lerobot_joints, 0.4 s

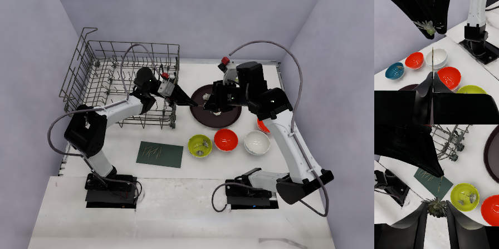R joints 29 70 90 -60 -21 17, 217 -98 341, 44 65 -61, 50 -75 -44, 28. L joints -32 97 63 51 80 2, 247 -48 299, -39 -92 6, -88 35 -31, 0. Camera -199 -21 976, 47 0 -88, 4 -100 2
{"right_j1.pos": 29.0, "right_j2.pos": 70.1, "right_j3.pos": 90.2, "right_j4.pos": -60.1, "right_j5.pos": -20.6, "right_j6.pos": 17.1, "right_grip.pos": 31, "left_j1.pos": -32.3, "left_j2.pos": 96.9, "left_j3.pos": 63.1, "left_j4.pos": 50.6, "left_j5.pos": 80.0, "left_j6.pos": 1.8, "left_grip.pos": 0}

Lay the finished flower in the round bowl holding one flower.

{"right_j1.pos": 28.9, "right_j2.pos": 70.0, "right_j3.pos": 89.8, "right_j4.pos": -59.7, "right_j5.pos": -21.0, "right_j6.pos": 16.9, "right_grip.pos": 19, "left_j1.pos": -32.5, "left_j2.pos": 96.9, "left_j3.pos": 63.1, "left_j4.pos": 50.7, "left_j5.pos": 80.0, "left_j6.pos": 1.8, "left_grip.pos": 0}
